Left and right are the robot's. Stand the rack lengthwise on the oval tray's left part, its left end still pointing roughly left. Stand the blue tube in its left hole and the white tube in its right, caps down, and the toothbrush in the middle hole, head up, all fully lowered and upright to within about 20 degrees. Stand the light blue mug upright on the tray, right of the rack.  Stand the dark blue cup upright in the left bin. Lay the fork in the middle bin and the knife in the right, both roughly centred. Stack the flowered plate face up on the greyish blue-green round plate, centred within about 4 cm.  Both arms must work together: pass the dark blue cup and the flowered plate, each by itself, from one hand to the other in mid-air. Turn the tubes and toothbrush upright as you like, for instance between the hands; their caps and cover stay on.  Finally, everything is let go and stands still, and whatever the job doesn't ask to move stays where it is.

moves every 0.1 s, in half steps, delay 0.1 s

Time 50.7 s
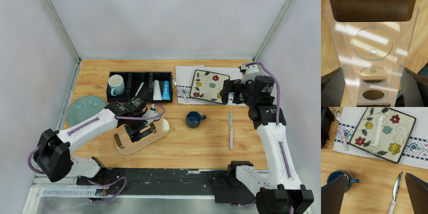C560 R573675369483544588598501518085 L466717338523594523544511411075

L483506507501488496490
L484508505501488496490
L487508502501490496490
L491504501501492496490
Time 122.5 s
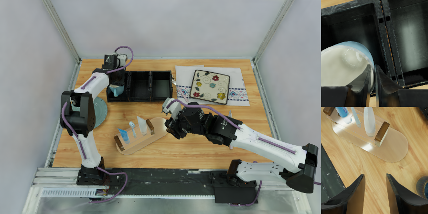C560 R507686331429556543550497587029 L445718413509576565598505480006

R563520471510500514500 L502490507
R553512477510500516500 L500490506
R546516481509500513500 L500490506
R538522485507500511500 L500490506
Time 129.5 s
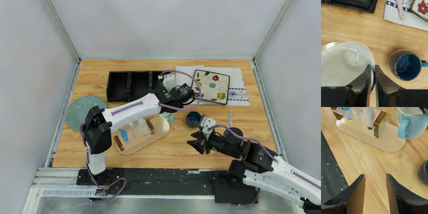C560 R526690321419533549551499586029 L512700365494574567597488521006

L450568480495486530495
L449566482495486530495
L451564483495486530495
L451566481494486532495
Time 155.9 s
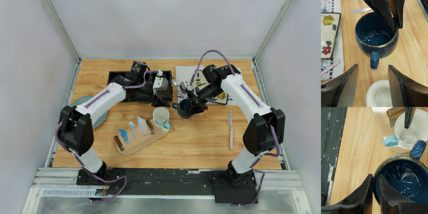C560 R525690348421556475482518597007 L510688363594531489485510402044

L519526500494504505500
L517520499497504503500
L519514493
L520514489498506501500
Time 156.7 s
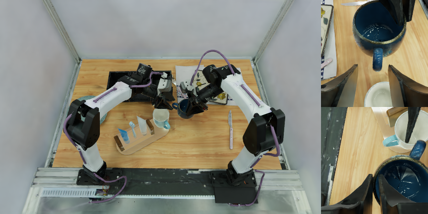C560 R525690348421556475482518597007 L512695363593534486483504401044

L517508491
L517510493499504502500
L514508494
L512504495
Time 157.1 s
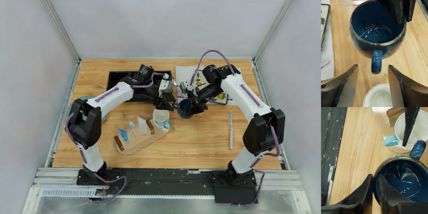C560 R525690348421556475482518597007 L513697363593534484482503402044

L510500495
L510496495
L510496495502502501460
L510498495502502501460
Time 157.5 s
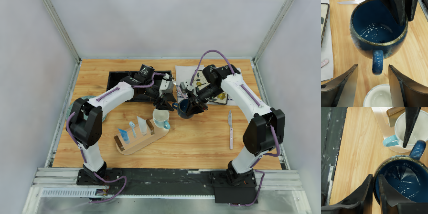C560 R525690348421556475482518597007 L514696363593534484482503402033

L508500494502502501468
R497498495 L506498500502500499488
R497498495 L506498500502500499488
R497498497 L506498500502500499488
R497498497 L504498499
R497498497 L504498499
R497498497 L504498501
R497498497 L504498501
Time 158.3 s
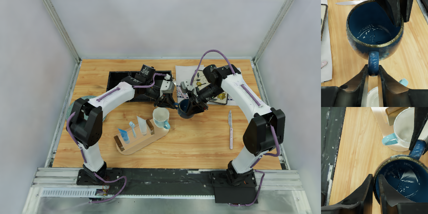C560 R526690349421556476483518597007 L514697362592535483481502402013

R496498499 L504498501
R496498499 L504498501
R494498498 L504498501
R494498498 L503498503
R498500499499500502524 L503498503
R500502500500500500524 L503498503
R499502502500500500521 L501498502
R501504502 L495494503
R503504503 L491494501
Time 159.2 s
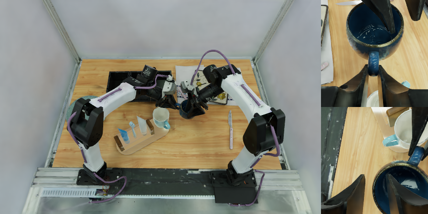C560 R526690349420555475482518597029 L516697362592535484481505402013

R503504503 L492494500
R506488502509502499500 L493494496
R508472500514502502500 L495496496
R513448498522504505500 L495496496
R518428495529506507500 L495494494
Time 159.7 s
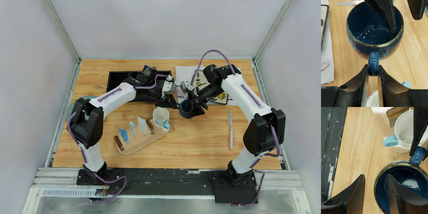C560 R526688348420555476482516597029 L515697362592536484481505402013

R530426497524514503500 L498494493
R540432500515520498500 L500494492
R557460505505534491500 L500494494
R571484507498546487500 L499492496
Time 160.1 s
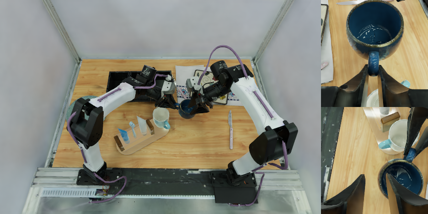C560 R529678348417554487487503599029 L515697362592535483481504402013

R581510502496554484500 L492484506501494498490
R584528499495560482500 L485476516501484498490
R583542502495562482500 L470466530503470497490
R579548509495562482500 L459452544508460494490
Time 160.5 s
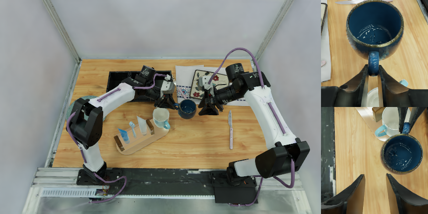C560 R538677345418557504508505600029 L514697362593534484483501401013

R579554516495564482500 L451448558512450493490
R577558515497564482500 L447454570514444494490
R576558517497564482500 L444468575514440494490
R576558517499564483500 L443480577514436496490
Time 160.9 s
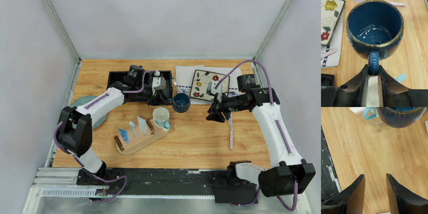C560 R547684343424562523534508594029 L506692365595531502502501400013

R574558518499564483500 L440484580514434496490
R574560517498566485500 L439482582516432496490
R574558517498566485500 L434480584518430495490
R576556519500566485500 L432480586521428494490
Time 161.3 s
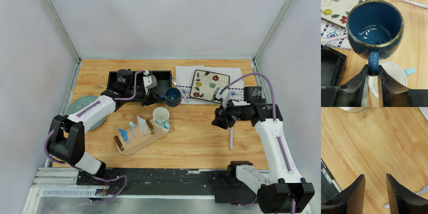C560 R556693341437566541560507580029 L496694371591531528529500404013

R576554519500566485500 L428480585521428494490
R574556517500566485500 L426478584521426494490
R574554517500566485500 L422474585521426494490
R575554515500566487500 L418472584523424494490
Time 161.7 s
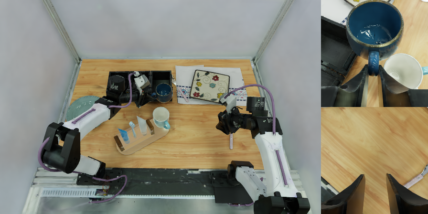C560 R563701339452569554578506562029 L487697376581531551553500415013

R575552515500568487500 L414470582523424492490
R575550515502568488500 L410470581525424493490
R574548512502566488500 L409468579525424493490
R574546512502566488500 L405464580525426493490
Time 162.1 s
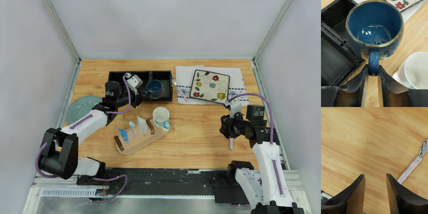C560 R570709338468572561591505541029 L477701381565531570574500432013

R574546510502564488500 L403460577527426494490
R570546509502562488500 L399456576529428494490
R567542508504558489500 L400454574529430494490
R562538509503554490500 L399452571529432494490
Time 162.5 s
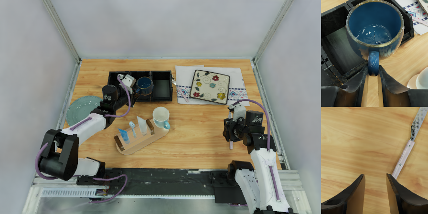C560 R576716336484575564598503520029 L467704386546530584588500452013

R556532509505548491500 L399452571529434494490
R552528508505544491500 L399458570529436494490
R548524508505538491500 L402466566526440496490
R543520509505536491500 L407476566524444497490
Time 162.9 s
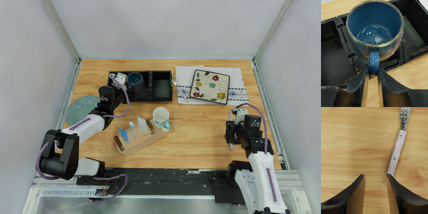C560 R579721335494576565600503506029 L457703392529526592595501470013

R541518508505532491500 L413480559521448498490
R539518508505530491500 L418478555521452498490
R539516508505528491500 L427474549521458498490
R537516509504526493500 L433474547521460498490
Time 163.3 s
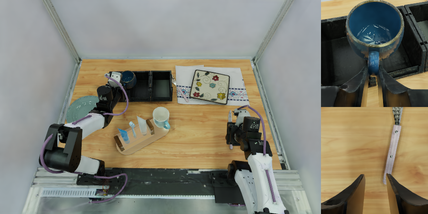C560 R580724334498577564600503500029 L450706395517526595598501482013

R535512509505524491500 L438474544521464498490
R534512511505524491500 L443474541521466498490
R533510508505522491500 L448472539523468501490
R533510508505522491500 L449470537523468501490
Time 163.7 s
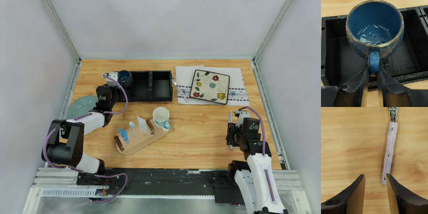C560 R581725334501577564600503495029 L446709398511526596599500488013

R533510508505522491500 L454470534523470501490
R533512508505522491500 L453472532521470500490
R533512508505520491500 L455474530521470500490
R531510507505520491500 L456476528520472502490
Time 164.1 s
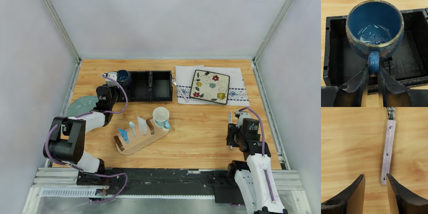C560 R582727334502578563600503493029 L444710400508525596600500492013

R531508507505520491500 L458478527520472502490
R531506509505520491500 L459480525518472501490
R531506509505518491500 L461476524518474501490
R529506509505516491500 L461470524520474502490
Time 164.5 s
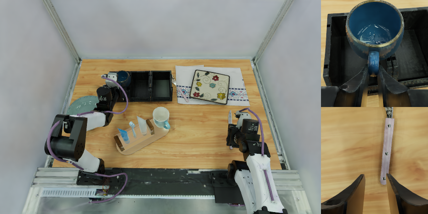C560 R582728333504578563600503491029 L443712400506526596600500493013

R529504509505516491500 L463466524520476502490
R529504509505516491500 L463466524520476502490
R529502509505516491500 L463466524520476502490
R527502508505514491500 L464466522518476501490
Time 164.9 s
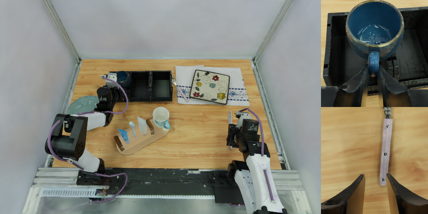C560 R583728334506577563599502488029 L443712400506525597600500494013

R519498508504510493500 L464466520518476501490
R511498505504506495500 L469466518516480501490
R506498502 L474468515515484500490
L482476511510488501490
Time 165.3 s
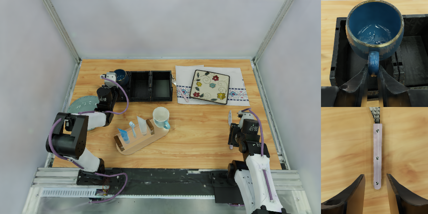C560 R586728335512576564599499483029 L440710402499520598600501500013

L488484507506492500490
R496502499 L494492505
R496502499 L501496502
R496502499 L504498501
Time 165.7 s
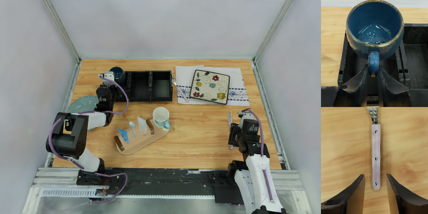C560 R586728335512576564599499483029 L438708403495517598600501505013

L504500501
L504500501
L504500501
L504500501
L504500501
L504500501
L504500501
hold
R501510498 L500510506498500501490
R501518496 L496522511494498500490
R501524496 L493538515489498501490
R502524501504500499500 L491550514487498502490
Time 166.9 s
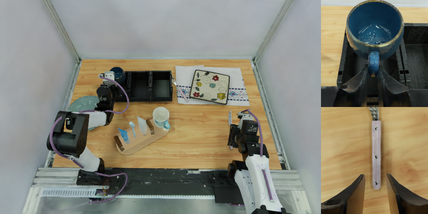C560 R586731333512577562599499483029 L439711405495519598600501505013

R504518507506500500500 L491550510487498502490
R503516509506500500500 L494548505487498502490
R505510512506500500500 L497542503489500503490
R503510511506500500500 L499538504489500503490
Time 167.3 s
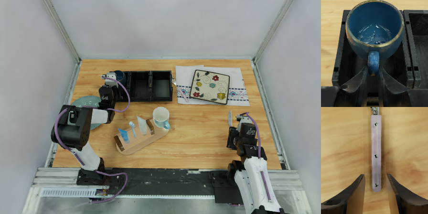C560 R586735333512576564599499483029 L438719405494526596600502506013

R503510511 L499540504489500503490
R503510511 L498544501489500503490
R503510511 L498546499489500503490
R503510509 L498548499489500503490
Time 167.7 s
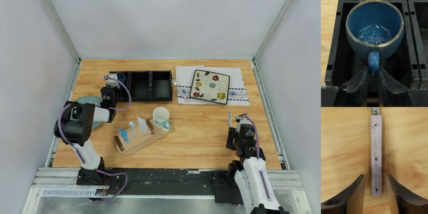C560 R586737334512576564599499483029 L438725406494531595600504506013

R502510507502500501500 L498540501489500501490
R503510505 L497532503491500501490
R502506507 L497516503
R503504505 L498510501
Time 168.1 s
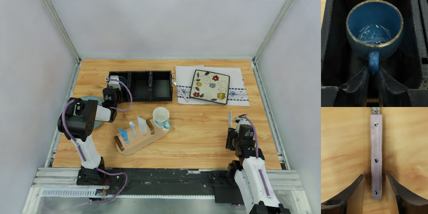C560 R586739334512575565599499483029 L438730406494535593600504505013

R502504501500500500471 L497508497
R502504499499500502471 L497508495
R501504498498500501481 L497508495
R501504498498498501487 L497508495
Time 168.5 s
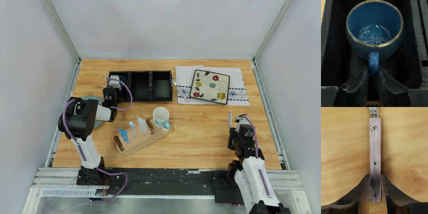C560 R586739335512575565598499483014 L438730407494535593600504505013

R499504498498498501487 L497508495
R499504496498498501487 L497508495
R499504496 L497508495498500501518
R499504496 L497508495498500501518
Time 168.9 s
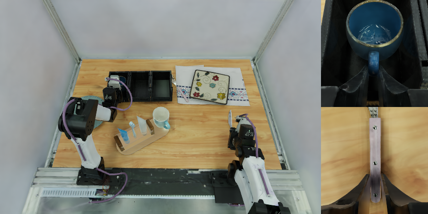C560 R586739335512575566598499483014 L438730407494535593600504505013

R499504496 L497508495498500501516
R499504496 L497514491
R499504496 L499516489493500502500
R499504496 L499516489493500502500
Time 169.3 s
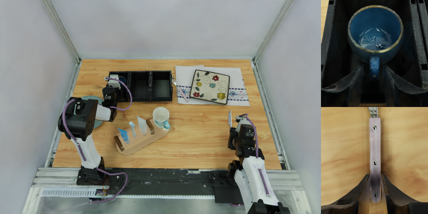C560 R586739335512575566599499483014 L438729407493534594600504506030

R499504496 L499516489493500502500
R499504496 L499516489494500500500
R499504496 L499516489494500500500
R499504496 L500496485500500500500
R499504496 L500474481504500499500
R499504496 L500444473511500499500
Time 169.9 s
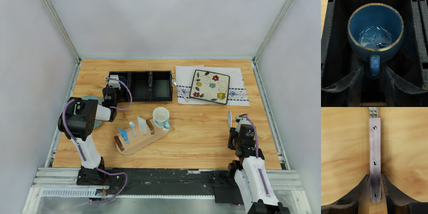C560 R586739335512575566599499483014 L438731406493535593600504506030

R499504496 L501412469520502498500
R499504496 L504406466519502493500
R499504496 L507416464513502491500
R499504496 L517436459498502480500
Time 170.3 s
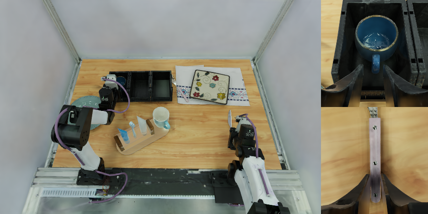C560 R586739335512575566599499483014 L437717403494526596600502506030

R499504496 L525448451487502469500
R499504496 L530450449482504457500
R499504496 L536446450480504450500
R499504496 L539442455482506444500
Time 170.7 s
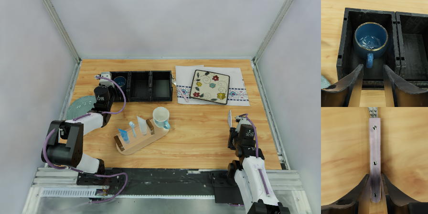C560 R586739335512575566599499483014 L440708396498530595599487506030

R499504496 L540436458482506442500
R499504496 L538436457483506440532
R499504496 L534434456483506440532
R499504496 L535434454483508438523
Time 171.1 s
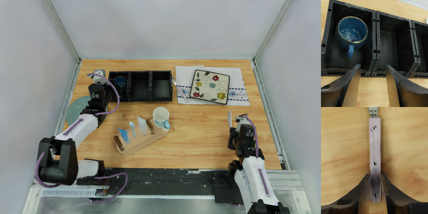C560 R586739335512575566599499483014 L444699391507535593594466505049

R499504496 L535432454483508438500
R499504496 L535430454483510438500
R499504496 L537426455483510438500
R499504496 L537424455483512438500
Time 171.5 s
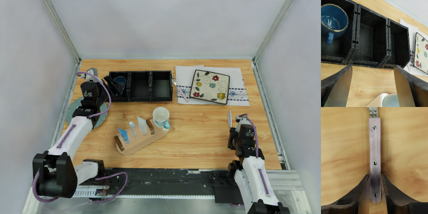C560 R586739335512575566599499483014 L448690385519537591581442507061

R499504496 L537424453485512441500
R499504496 L537424453485512441500
R499504496 L536424452485514441500
R499504496 L528440465489512455500
